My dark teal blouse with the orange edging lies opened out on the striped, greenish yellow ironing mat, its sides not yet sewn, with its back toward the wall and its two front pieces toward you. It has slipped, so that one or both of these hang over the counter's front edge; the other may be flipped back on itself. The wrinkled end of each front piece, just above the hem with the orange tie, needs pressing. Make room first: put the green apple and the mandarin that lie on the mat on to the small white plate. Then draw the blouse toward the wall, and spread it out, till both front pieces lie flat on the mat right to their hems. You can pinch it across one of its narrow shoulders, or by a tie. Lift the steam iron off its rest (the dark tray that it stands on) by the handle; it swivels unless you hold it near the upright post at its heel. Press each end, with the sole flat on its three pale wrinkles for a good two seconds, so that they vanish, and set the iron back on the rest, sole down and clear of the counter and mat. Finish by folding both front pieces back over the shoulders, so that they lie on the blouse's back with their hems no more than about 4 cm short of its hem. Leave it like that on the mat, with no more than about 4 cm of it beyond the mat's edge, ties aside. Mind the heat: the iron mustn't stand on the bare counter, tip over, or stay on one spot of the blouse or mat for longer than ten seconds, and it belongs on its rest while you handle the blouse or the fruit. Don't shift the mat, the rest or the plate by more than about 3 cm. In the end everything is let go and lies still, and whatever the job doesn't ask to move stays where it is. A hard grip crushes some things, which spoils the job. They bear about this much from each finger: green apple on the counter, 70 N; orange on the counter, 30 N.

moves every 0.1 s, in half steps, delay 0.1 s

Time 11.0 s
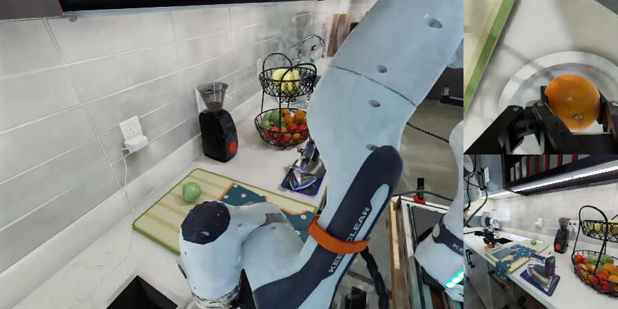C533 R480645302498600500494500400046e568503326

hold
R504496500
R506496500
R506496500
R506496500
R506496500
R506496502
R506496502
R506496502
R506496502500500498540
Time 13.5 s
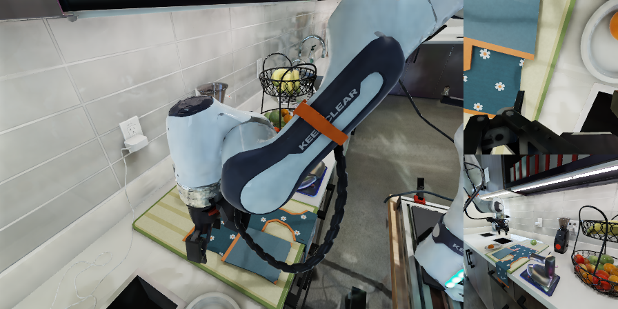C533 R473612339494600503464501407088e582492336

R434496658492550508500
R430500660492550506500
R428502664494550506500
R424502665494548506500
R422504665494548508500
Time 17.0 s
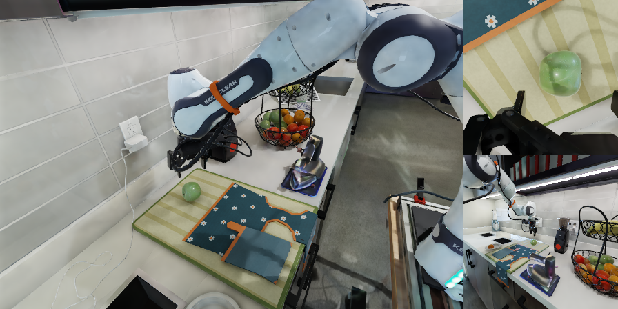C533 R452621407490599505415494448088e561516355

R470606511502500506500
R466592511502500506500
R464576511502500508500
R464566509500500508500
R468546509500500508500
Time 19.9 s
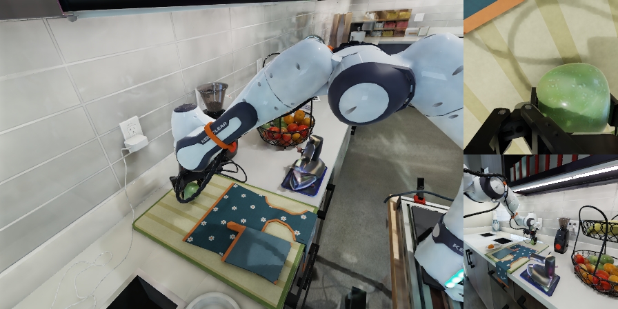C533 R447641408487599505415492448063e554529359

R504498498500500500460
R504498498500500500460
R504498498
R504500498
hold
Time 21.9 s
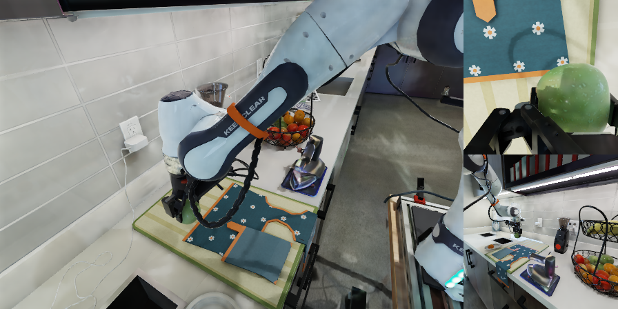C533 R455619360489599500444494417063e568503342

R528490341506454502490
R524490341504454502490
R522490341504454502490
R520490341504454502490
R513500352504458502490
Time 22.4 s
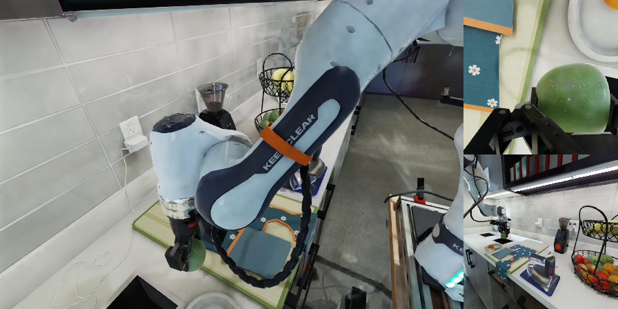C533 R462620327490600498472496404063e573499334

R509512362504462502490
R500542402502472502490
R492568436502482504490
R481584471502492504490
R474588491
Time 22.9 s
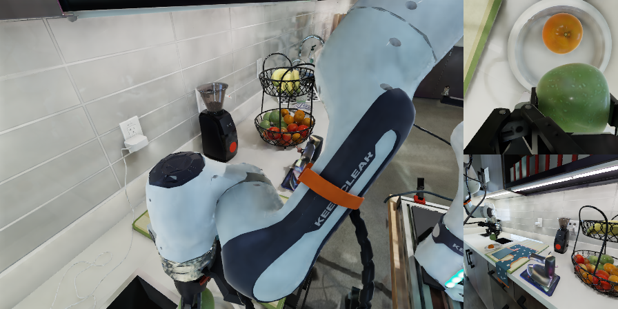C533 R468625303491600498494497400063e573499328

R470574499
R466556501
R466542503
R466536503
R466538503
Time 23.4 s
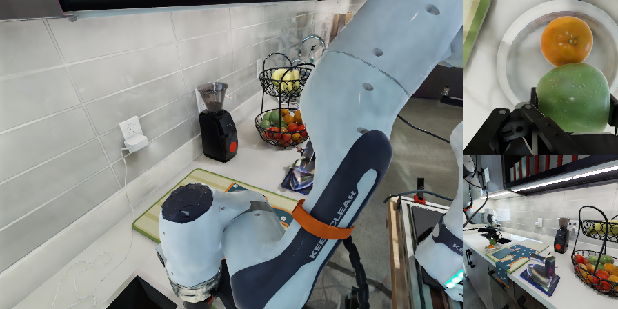C533 R469637302491600497496497400063e568504327

R466538501
R466530501
R466520501
R464512501
R464506503502506502490
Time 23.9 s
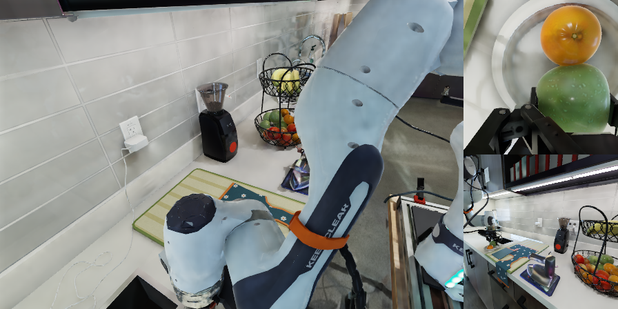C533 R470642302491600497496497400063e565506327

R462506503502506502490
R464506503502506502490
R466504501
R474502499
R484498497
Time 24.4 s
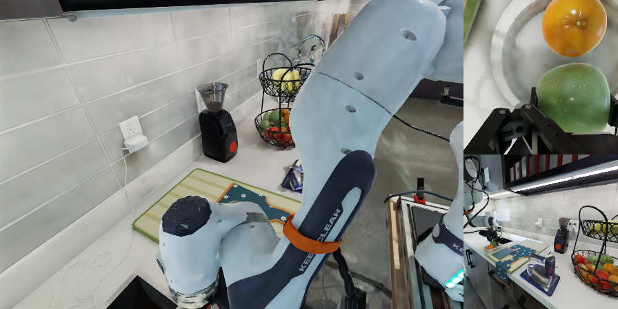C533 R466643302490599498495497400063e564507326

R494498500
hold
R504498502
R506498502
R504498502
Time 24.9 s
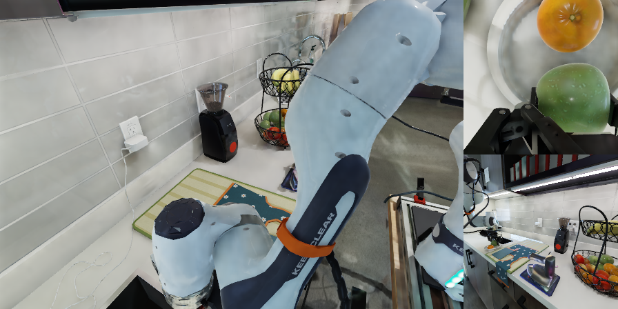C533 R464643302490599498493498400063e563509326

R504498502
R504498502
R504498502
R504498502
R504498502
R504498502500498500525
R504496502500498500525
R504496502500500500525
R504494500500500500518
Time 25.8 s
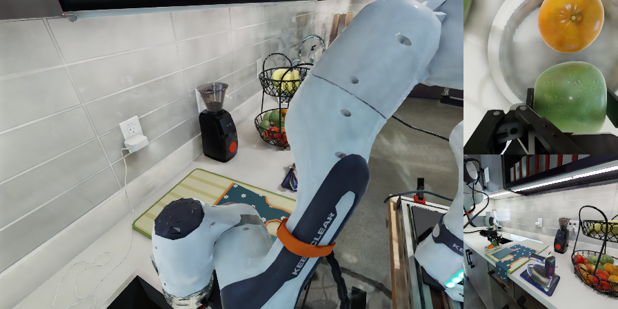C533 R465643302490600498494498400075e563508326

R504464502500500500509
R506434502
R510386508
R514350510
R537354533496504498500
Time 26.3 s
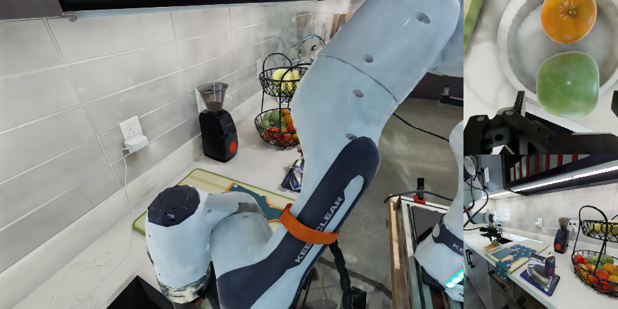C533 R464631304490600500493500400088e568503327

R558376552494508496500
R593424585492516494500
R618464610492520492500
R634490627492522492500
R641498633492524492500
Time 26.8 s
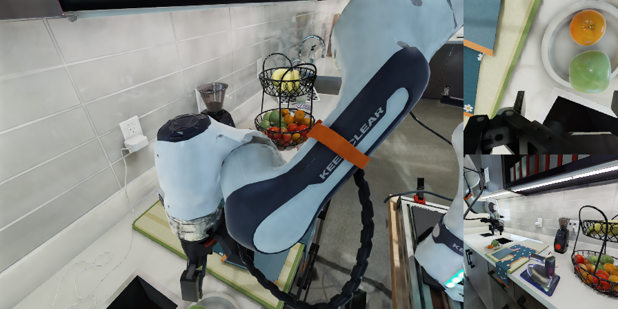C533 R474614318493600501483500401088e582492331

R639494631492524492500
R635490629492526494500
R634488627492526496500
R632488625492526496500
R632488625490524496500
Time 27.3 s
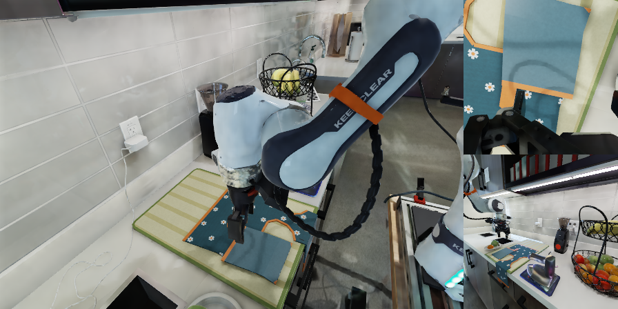C533 R498614347501600501465502406088e597485336

R628488623490524496500
R614488610492522496500
R601488598492520498500
R576490569494514500500
R554492550496510500500
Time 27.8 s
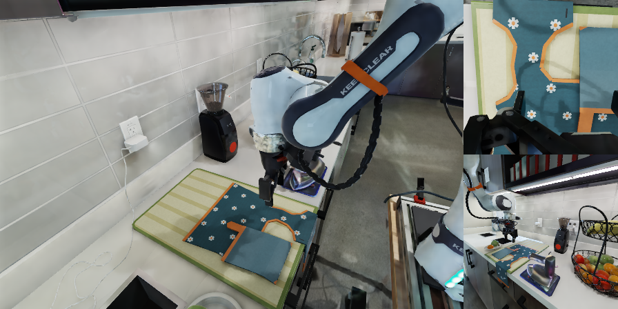C533 R520613371507600498450502413088e609482339

R529494523
R512496508
hold
hold
R498496498498496504500
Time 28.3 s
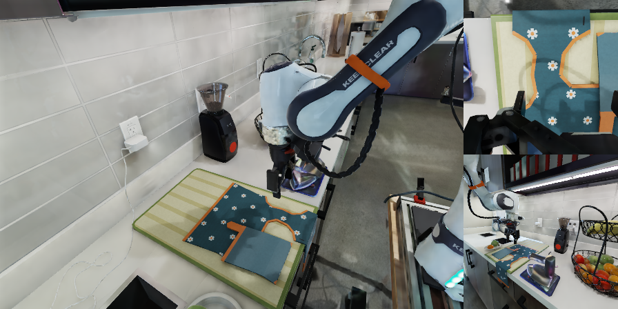C533 R525612376508600497446502416088e612481339

R498496498498496504500
R498496498
hold
hold
R496500498
R496502498
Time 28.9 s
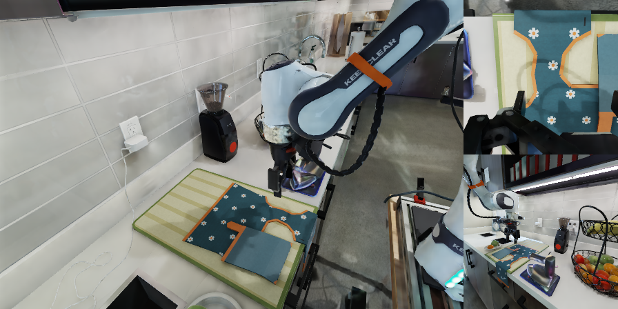C533 R526612376507600497448501415088e613481339

R496502498
R496502498
R496502500
R496502500
R496502502
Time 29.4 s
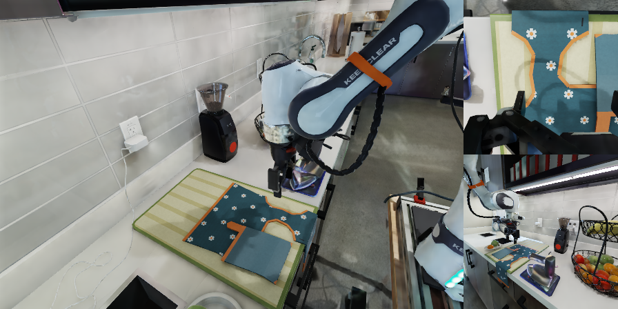C533 R526612376507600496447500415088e613481339

hold
hold
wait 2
R504532504502500502492
R508560508504500504492
R514602512506500506495
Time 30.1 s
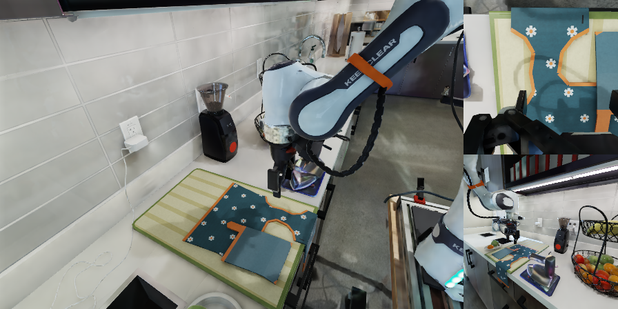C533 R525614376504600497447500415080e611482340

R517630517506498506500
R517638517504498504500
R513634514504498502500
R504604512
R498578508
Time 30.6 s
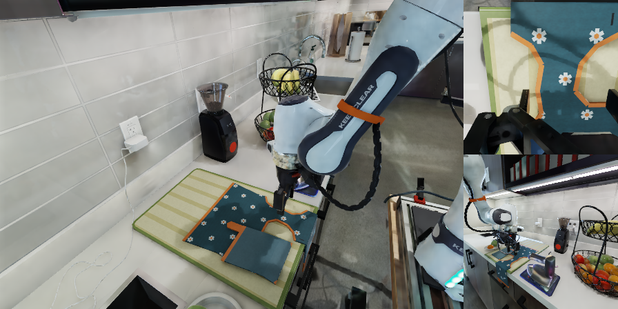C533 R529636378500600500447500415080e600485344

R494554506
R490540504
R490532504
R488528504
R488524506
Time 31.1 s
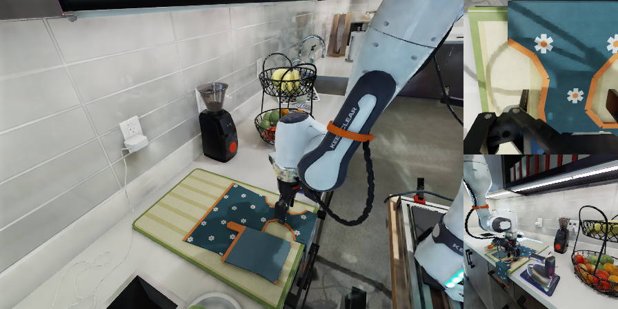C533 R530643378500600501447500415080e593488346

R488520506
R488518506
R490516506
R490516504
R490516504
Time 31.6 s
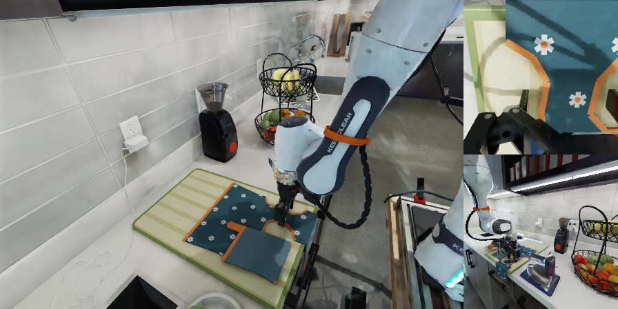C533 R529646378500600501447500415080e590489347

R490516504
R490516504
R490514506
R488512506
R488510506
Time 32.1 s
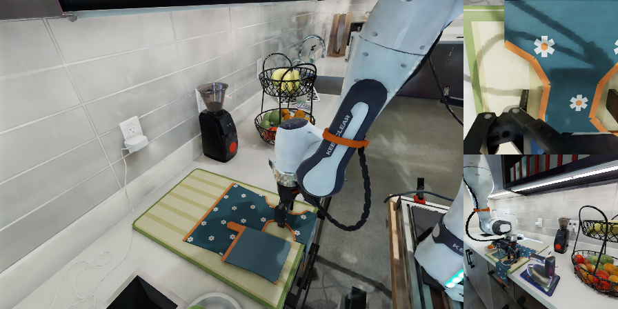C533 R530647378500600501447500415080e589489347

R488510506
R488510506
R488510506
R490510506
R490510504
R490510504
R490510504
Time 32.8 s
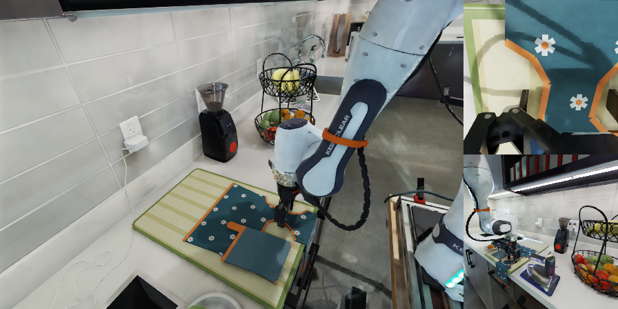C533 R529647378500600500448500415081e589489347

R490510504
R490510504
R490510504
R490490504
R490468504
R490474504
R498484500
R506494496
R510502496
R510502494
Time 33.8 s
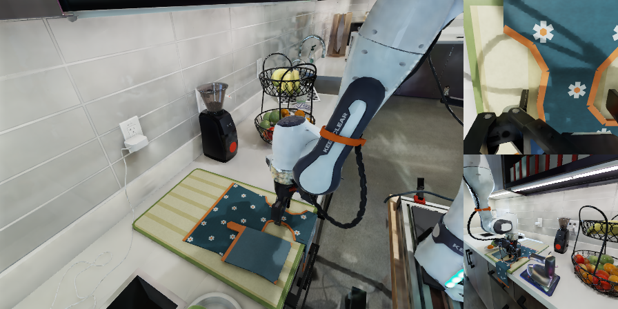C533 R527646379499600501448500414081e589489347

R510502496
R508500496
R508498496
R506498496
R506498496
R506498496
R506498496
R504496498
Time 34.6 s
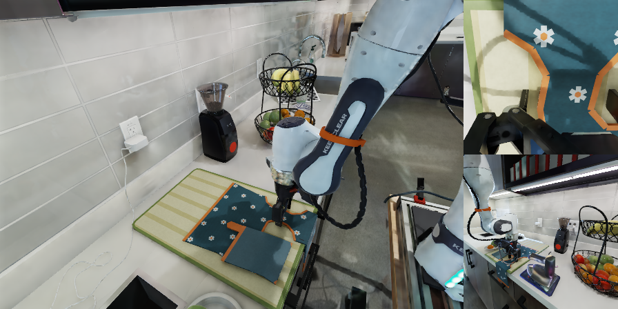C533 R528646379500600500448500414081e589490347

R502496500
R500494500
R500494500
R500496500
R500496500
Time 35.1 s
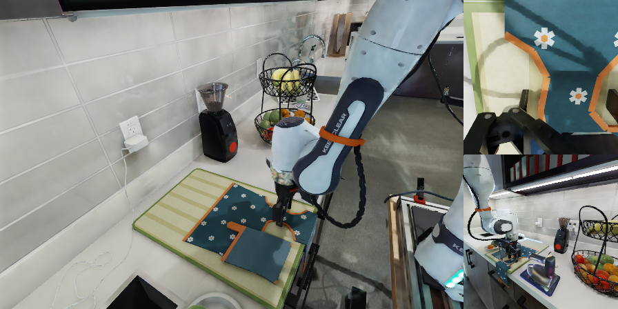C533 R528646379501600500448500415081e589490347

R500496498
R500496498
hold
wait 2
R502502500500500500460
R502502500500500500460
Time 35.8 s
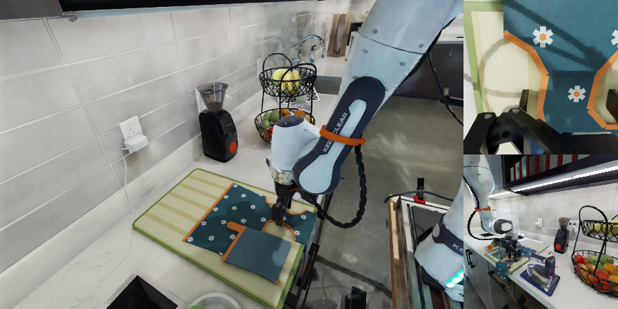C533 R528646379500600500448501415079e590489347

R502502500500500500460
R502502500500500500460
R504504500500500500460
R504504500500500500460
R502504500500500500460
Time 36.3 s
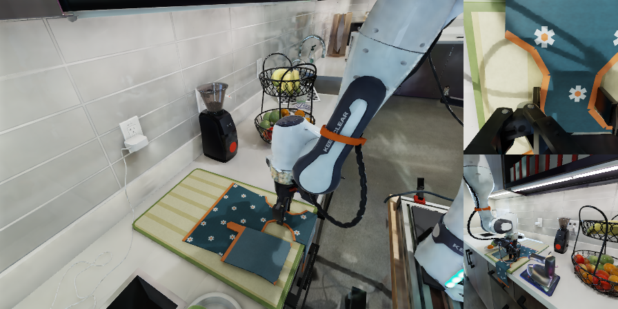C533 R528645379501600500448500415060e590489347

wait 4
R500498502
R498492504
R490490508
R484488511
R467488519
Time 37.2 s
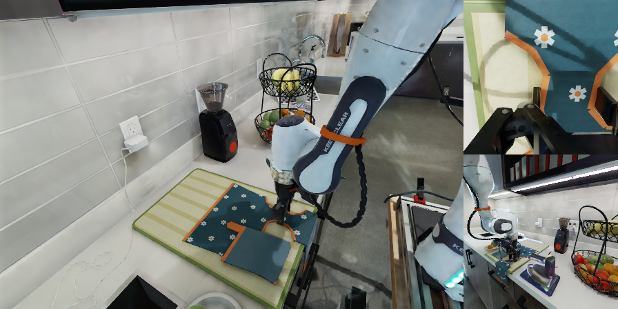C533 R528645379501600500448500415060e589489347

R451488528
R424490541
R404494553
R392500560
R386506564
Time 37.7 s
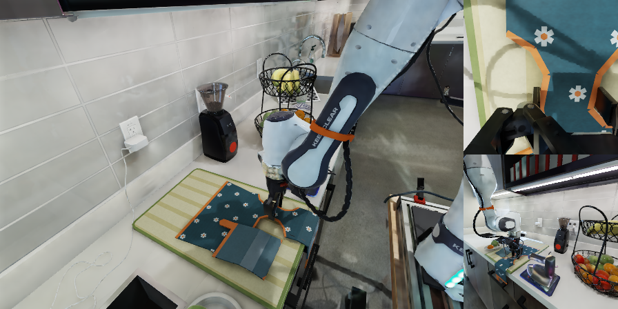C533 R520643383500600501448501415060e587491348

R379508568
R379510568
R386512562
R390514556
R404516547
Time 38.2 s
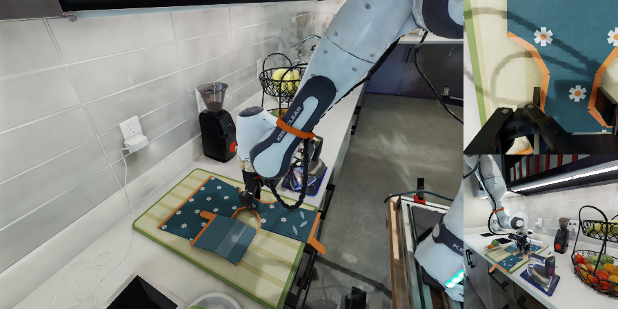C533 R503643393500600502447501415060e578497352

R419516537
R441514524
R460510513
R472506505496496500490
R480502501494496502490
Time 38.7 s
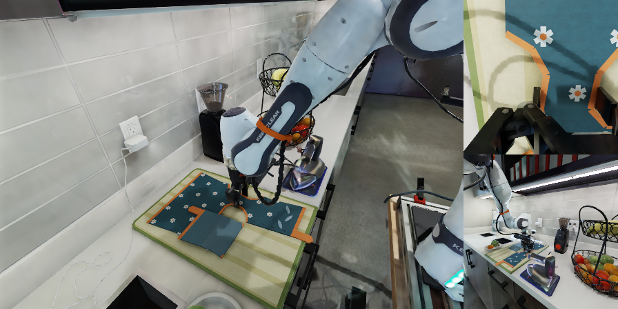C533 R493644399501600502447502415060e572503355

R482500499494496502490
R484502499
R488502498
R492504496
R496502494
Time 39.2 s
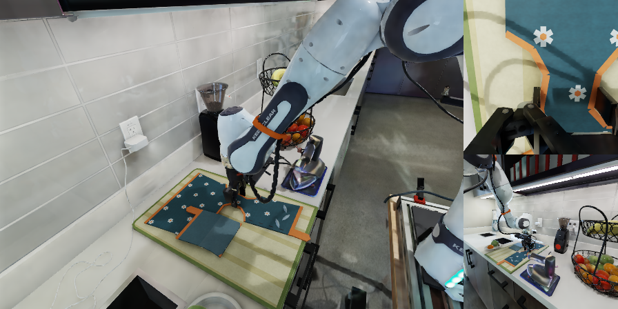C533 R491645399500600500448500414060e571505356

R500500496
R502500496
hold
hold
hold
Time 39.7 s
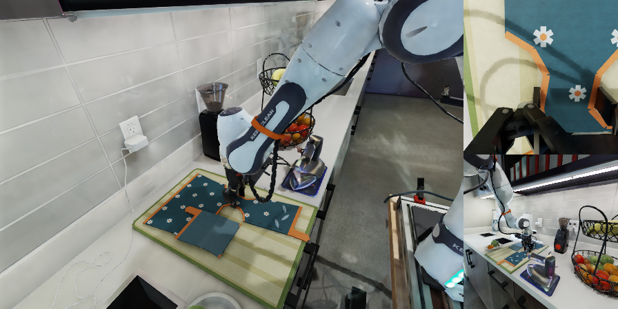C533 R491645399500600499449500414059e571505356

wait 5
R502498498502500500514
R502498498502500500514
R502496498502500500514
R502494500502500500507
R500468500
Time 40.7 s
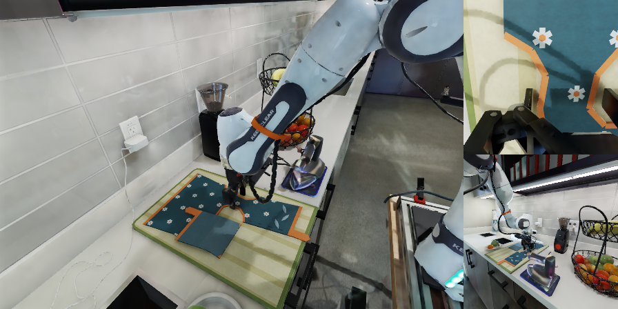C533 R491645399500600499449499414074e571505356

R500442502
R480414495
R460396491
R419408481
R383430476
